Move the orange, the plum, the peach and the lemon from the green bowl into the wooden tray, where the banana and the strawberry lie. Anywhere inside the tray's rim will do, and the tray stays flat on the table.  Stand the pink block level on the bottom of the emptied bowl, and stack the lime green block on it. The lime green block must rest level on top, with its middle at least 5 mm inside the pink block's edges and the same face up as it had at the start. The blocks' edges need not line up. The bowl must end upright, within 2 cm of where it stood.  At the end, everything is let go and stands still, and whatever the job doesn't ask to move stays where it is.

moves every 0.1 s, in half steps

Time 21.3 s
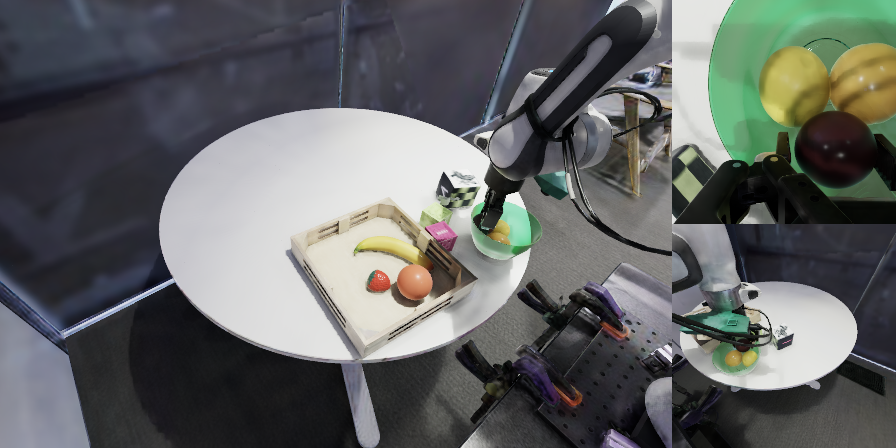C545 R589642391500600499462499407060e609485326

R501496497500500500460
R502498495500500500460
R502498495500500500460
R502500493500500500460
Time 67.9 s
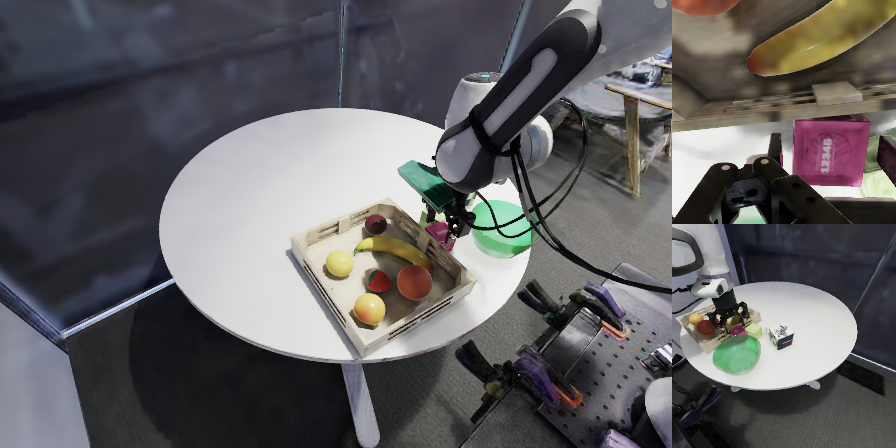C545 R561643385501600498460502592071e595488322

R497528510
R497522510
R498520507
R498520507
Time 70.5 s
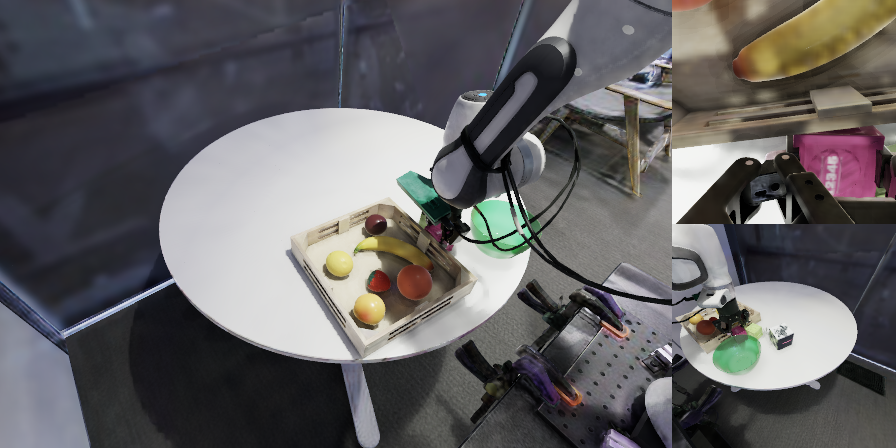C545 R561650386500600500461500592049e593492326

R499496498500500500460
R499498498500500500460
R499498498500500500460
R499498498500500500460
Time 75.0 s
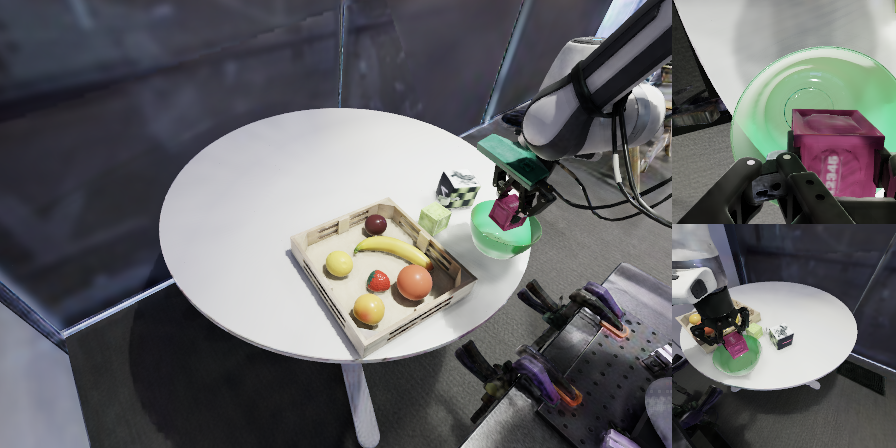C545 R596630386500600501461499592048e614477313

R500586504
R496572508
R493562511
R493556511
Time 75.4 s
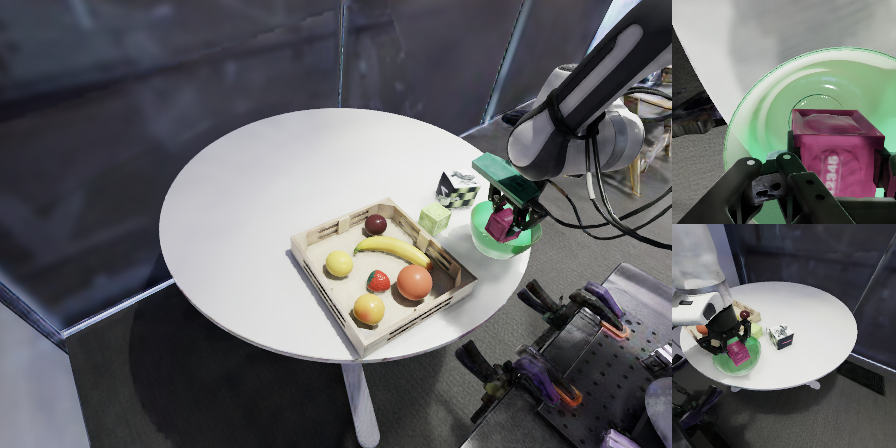C545 R596639386501600501461500592048e610481319

R495550508
R495540508
R494536507
R493536505
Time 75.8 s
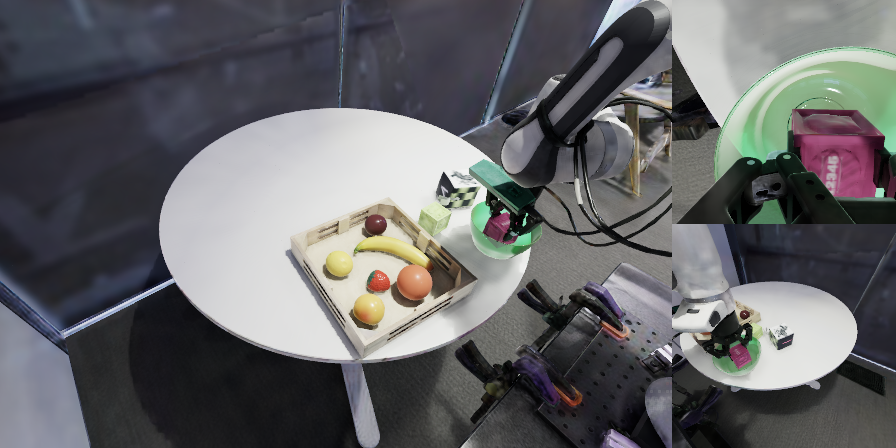C545 R597642386501600501461500592048e608483323

R495536504
R494538502
R496538501
R495532504
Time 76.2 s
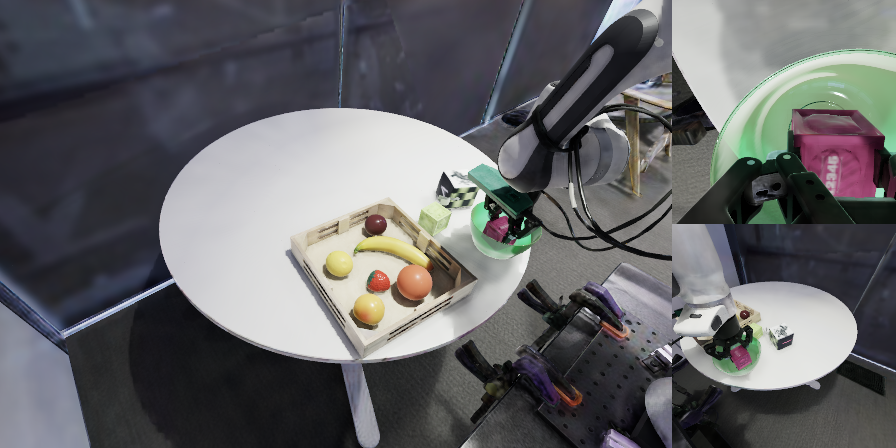C545 R597645386501600501461500592048e608485325

R495526504
R495522504
R495520504
R495518504
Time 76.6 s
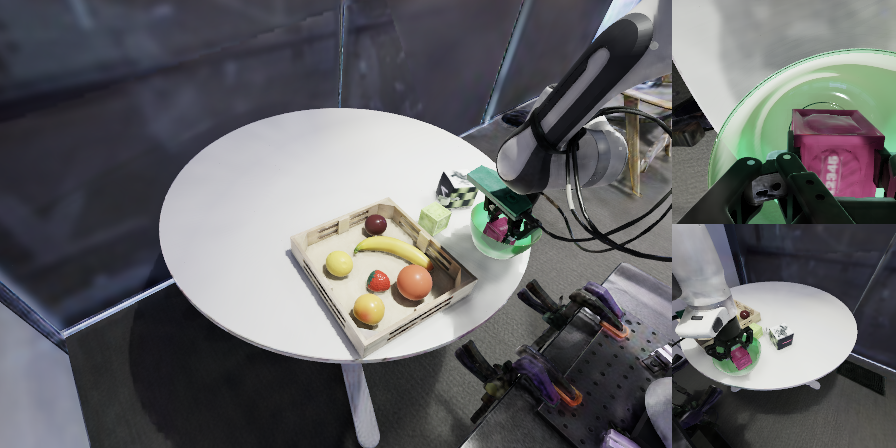C545 R597646386501600501461500592048e607485326

R495518504
R495518504
R497514503
R499508503
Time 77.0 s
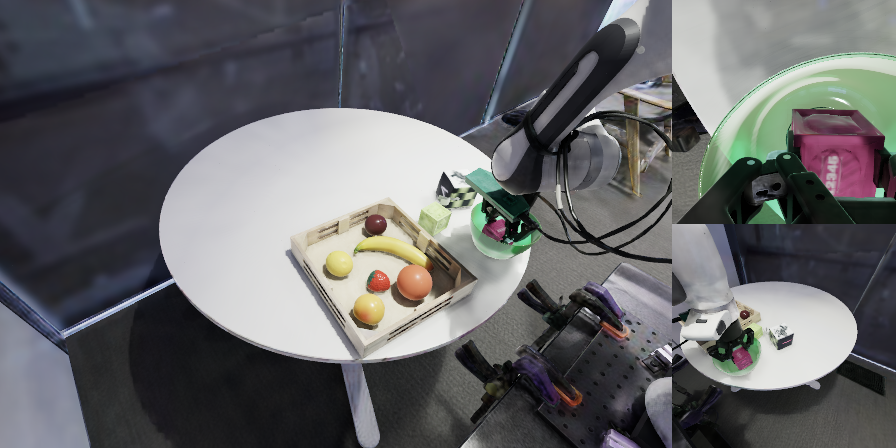C545 R596648387500600500460500592048e606487327

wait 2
R499496498
R499496498
R499496498
R499496498
R499496498
R499496498
R499496498
R499496498
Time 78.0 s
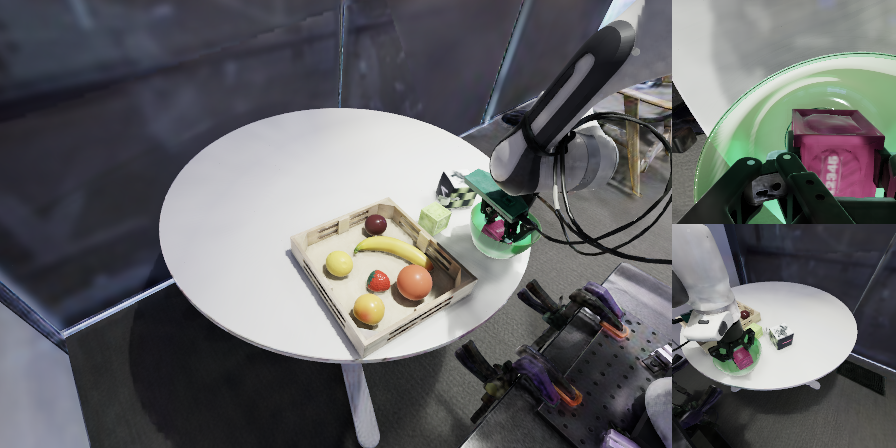C545 R596648387500600500460500592048e606487328

R499496498500502500516
R499496498500502500516
R499496498500502500516
R499496498500502500510
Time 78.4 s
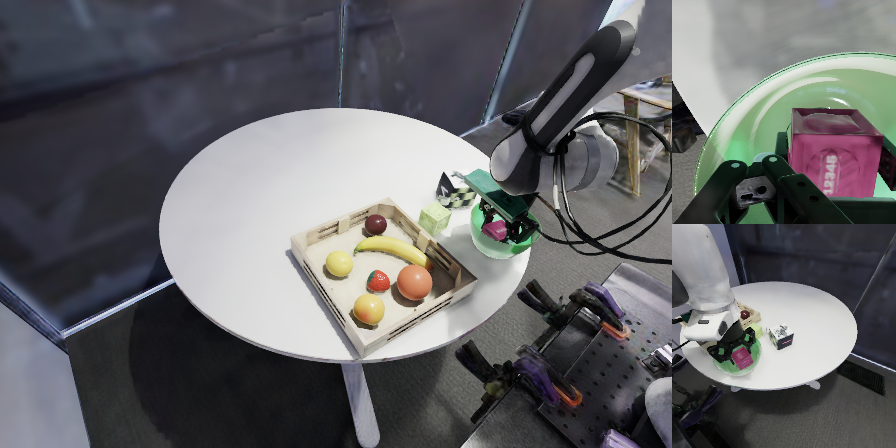C545 R596648387500600500460500592064e606487328

R500484496
R500470496
R502456495
R503446490
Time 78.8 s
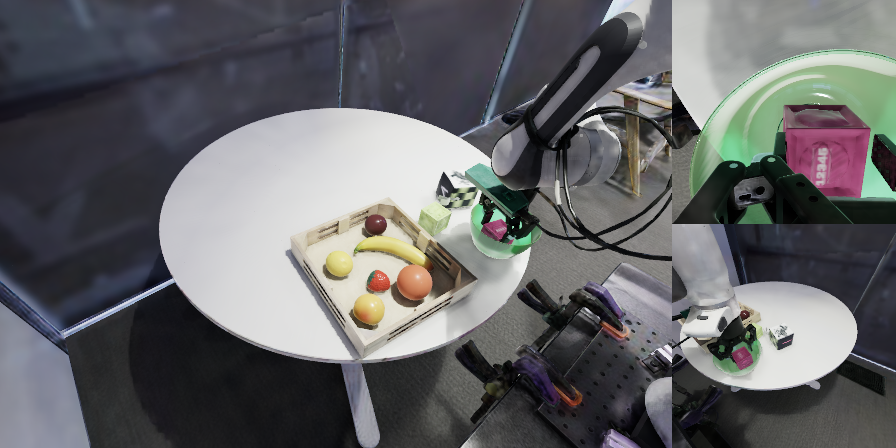C545 R595645389500600501461499592065e607485325

R498428488
R492414490
R474414499
R458420507497504499500
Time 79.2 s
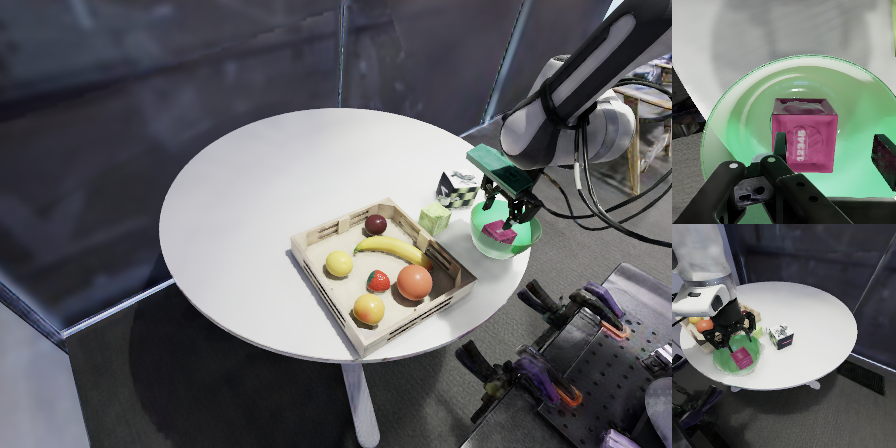C545 R592634390499600502461498592065e609480318

R440444518497506497515
R430466530497506497515
R425488540496506495512
R424502549495506493500
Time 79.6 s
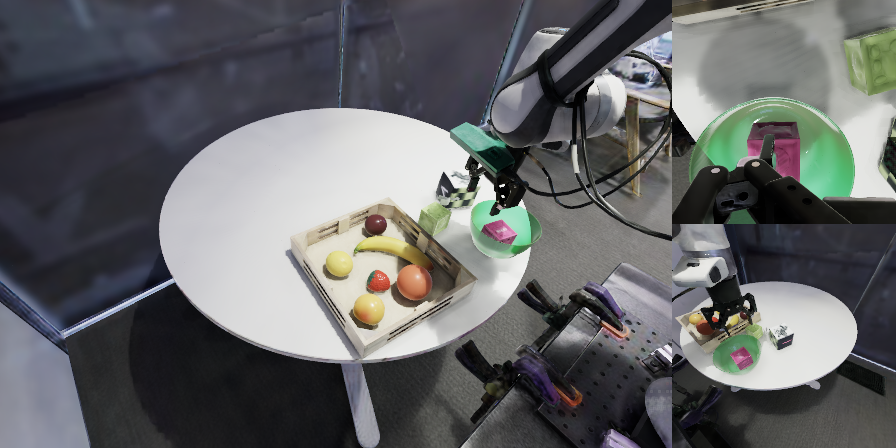C545 R581626393497600502464497593079e610479315

R429512550495506493500
R448520543495504491500
R454524538497504491500
R461524533497502492500
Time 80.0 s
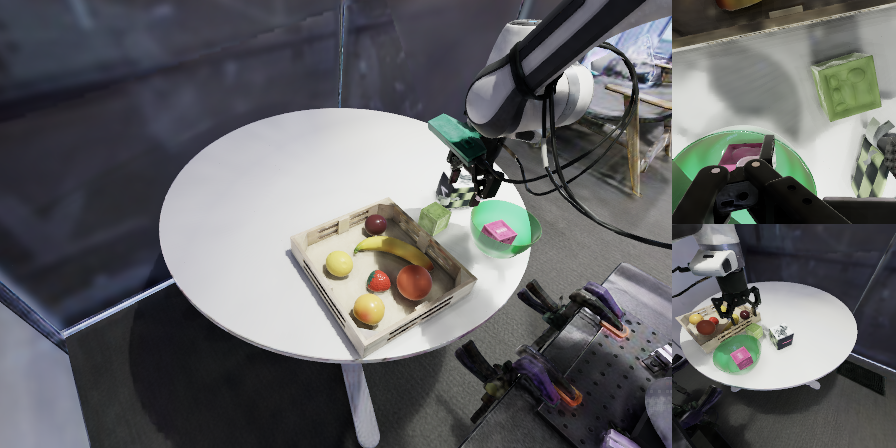C545 R572626399497600502466497594079e605481317

R464522530497502492500
R467520527495502493500
R472520523495502493500
R477518519495500493500
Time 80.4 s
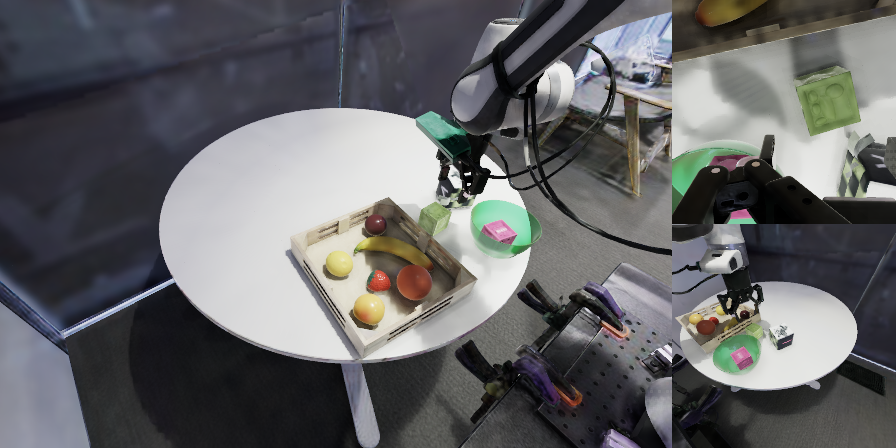C545 R567626402498600502467497594079e602483319

R481520518495500493500
R482518515495500493500
R482518515495502493500
R484518514496502495500
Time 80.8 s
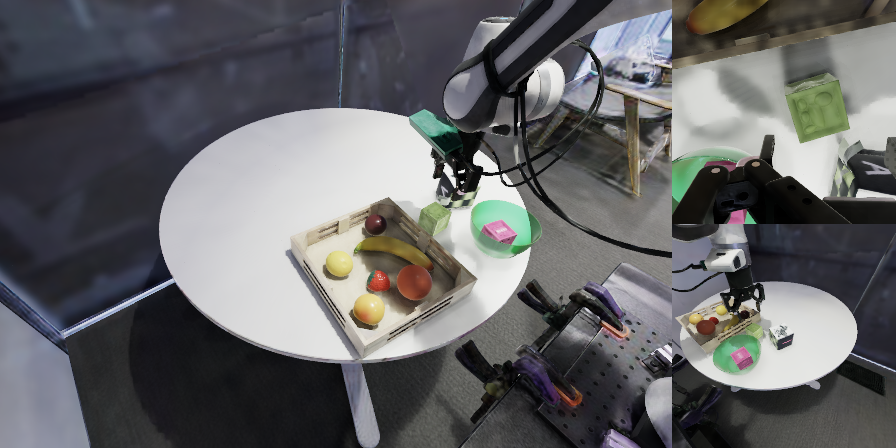C545 R565626404498600502467498594079e601484320

R489518510496500495500
R494520507496500495500
R497520503496500495500
R499518503496502495500
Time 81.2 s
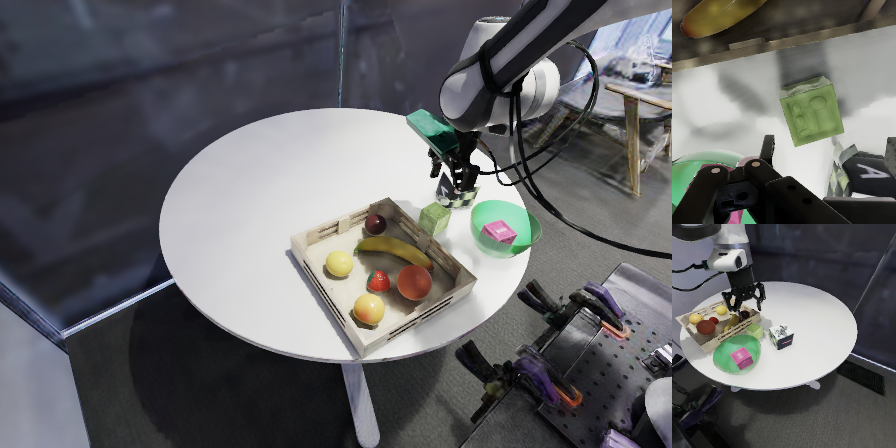C545 R564626405498600502467498594079e600485321

R499518503496502495500
R499516503496502495500
R499516503498500494500
R500512504
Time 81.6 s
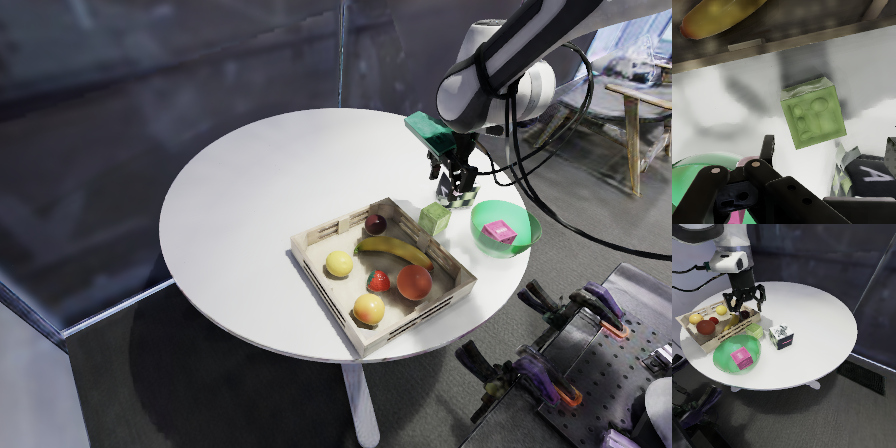C545 R563628405499600500468499595079e599486322

R501506502
R503502503
R505496502
R504494500
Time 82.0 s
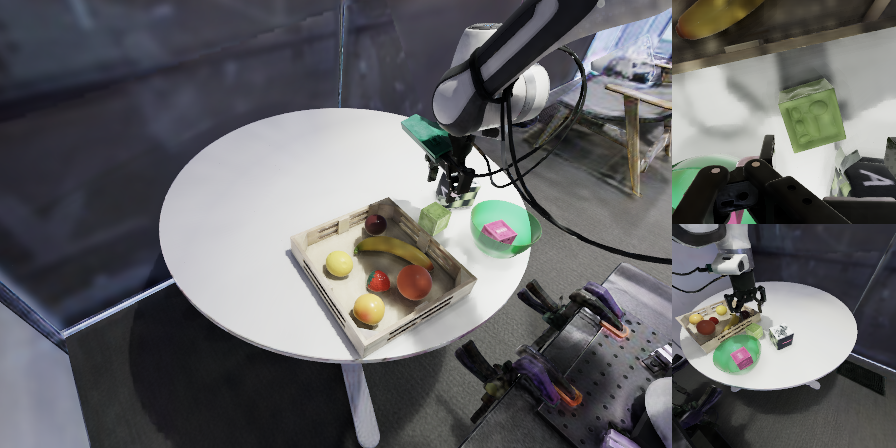C545 R563629405500600500467500595079e598487322

R504494500
R504496499
R503496497
R501496497
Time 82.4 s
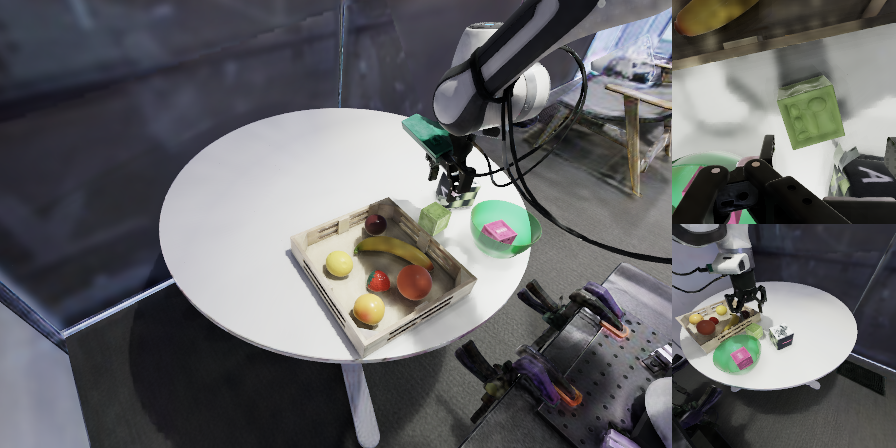C545 R563629405501600500467500594079e598487322

R500496496
R500496496
R500496496
R500496496
R501496497
R502510495498486501492
R504524494498470501492
R504538494498454501495
R503548497500446500500
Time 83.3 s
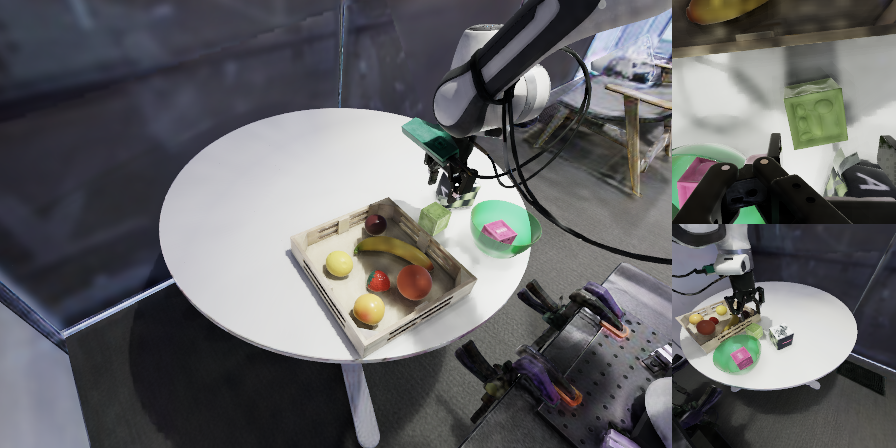C545 R564630404501600499455501589071e598487323

R503564501501456502500
R501574508503466503500
R500564511503480503500
R498564511503488503500
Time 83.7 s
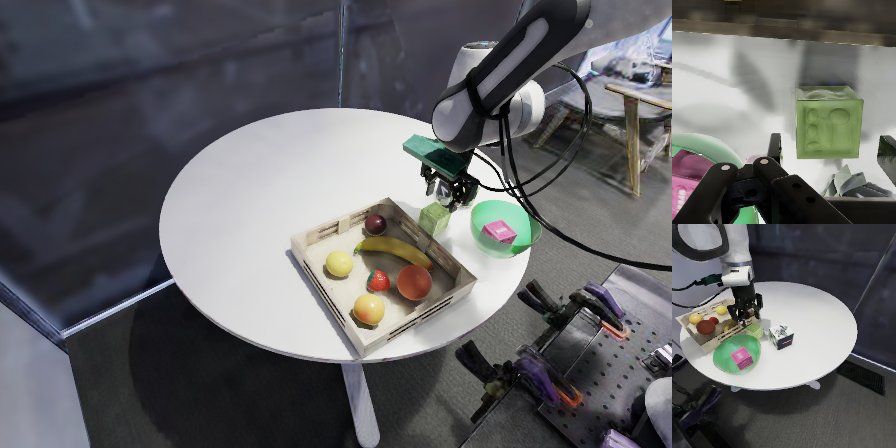C545 R565637403502600499442502582071e597490326

R494558513503492503500
R492554514504494505500
R491548516504496505500
R491544516504496505500
